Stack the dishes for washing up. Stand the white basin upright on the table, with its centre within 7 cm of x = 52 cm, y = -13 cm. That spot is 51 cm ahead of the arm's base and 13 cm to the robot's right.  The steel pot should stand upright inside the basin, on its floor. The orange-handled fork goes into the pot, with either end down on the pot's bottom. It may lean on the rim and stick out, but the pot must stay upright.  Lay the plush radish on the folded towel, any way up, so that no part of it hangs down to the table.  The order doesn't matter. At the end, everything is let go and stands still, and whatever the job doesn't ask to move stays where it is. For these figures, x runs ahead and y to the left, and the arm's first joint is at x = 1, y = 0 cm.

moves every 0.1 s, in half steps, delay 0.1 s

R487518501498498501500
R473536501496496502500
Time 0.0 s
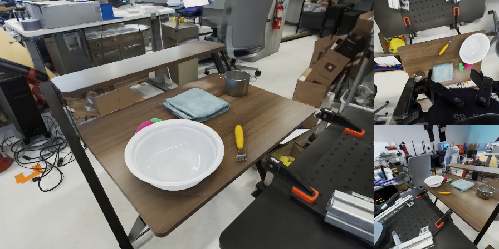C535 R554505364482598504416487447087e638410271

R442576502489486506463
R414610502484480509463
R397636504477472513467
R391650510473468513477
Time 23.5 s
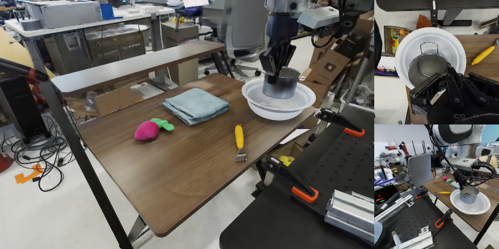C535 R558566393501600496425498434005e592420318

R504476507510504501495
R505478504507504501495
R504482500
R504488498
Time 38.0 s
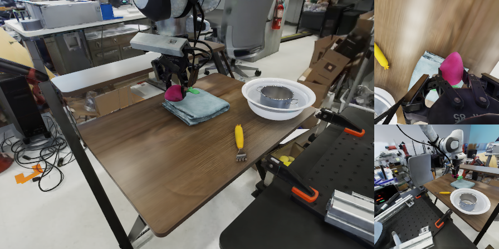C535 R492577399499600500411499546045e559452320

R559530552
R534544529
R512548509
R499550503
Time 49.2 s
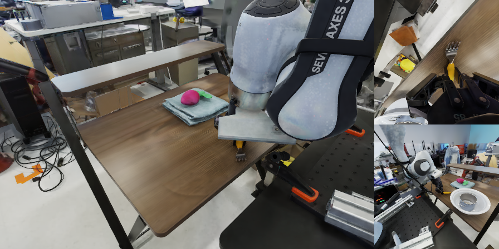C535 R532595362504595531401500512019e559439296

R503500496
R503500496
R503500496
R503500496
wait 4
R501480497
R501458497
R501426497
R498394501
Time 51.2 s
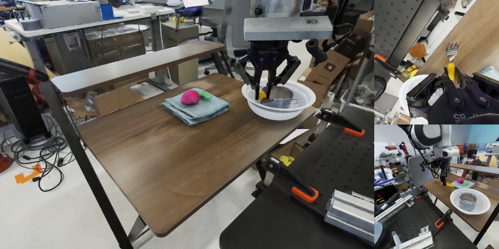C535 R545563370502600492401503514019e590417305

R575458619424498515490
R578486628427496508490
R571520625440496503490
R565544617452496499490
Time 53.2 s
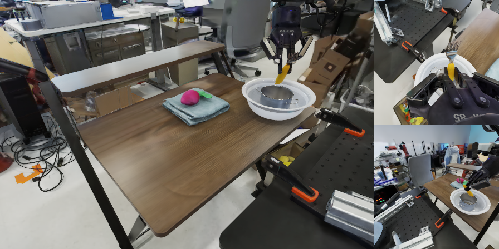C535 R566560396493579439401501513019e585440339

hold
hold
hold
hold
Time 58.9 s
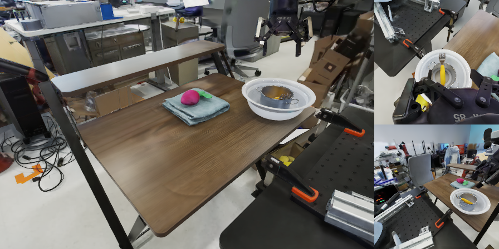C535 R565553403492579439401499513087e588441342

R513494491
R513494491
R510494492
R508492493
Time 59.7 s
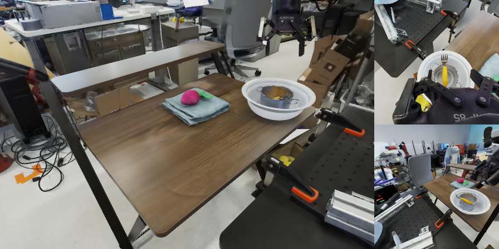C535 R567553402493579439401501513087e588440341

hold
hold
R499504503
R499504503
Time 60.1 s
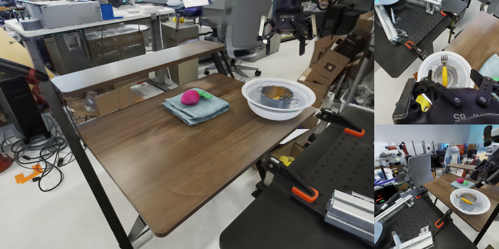C535 R567552402492579439401500513087e588440341

R499504503
R499504503
R499504503
R499504503
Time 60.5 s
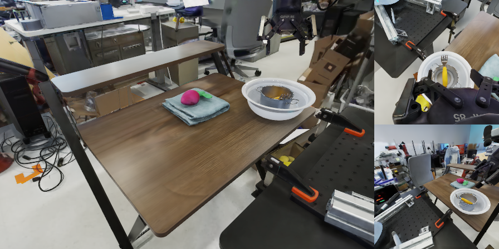C535 R567552402492579439401500513087e588440341

R499504503
R499504503
R499504503
R499504503
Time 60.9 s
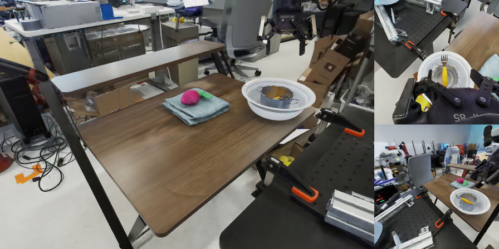C535 R567552402492579439401500513087e588440341

R499504503
R499504503
hold
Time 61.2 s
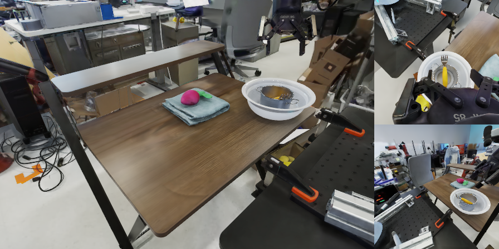C535 R567552402492579439401500513087e588440341

hold
R497500504
R497500504
R497500504
done
